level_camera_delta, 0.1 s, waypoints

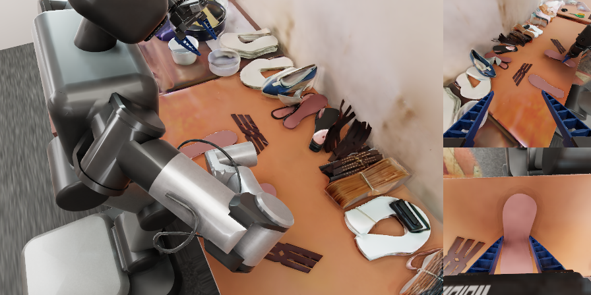R 28 921 443, 1 100 0, -40 1 91, 55. L -53 657 925, 66 65 -39, -50 -1 -87, 100. Camera 958, 0 80 59, 100 0 0

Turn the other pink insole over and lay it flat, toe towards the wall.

R498521500500500500479 L500500500500500500501
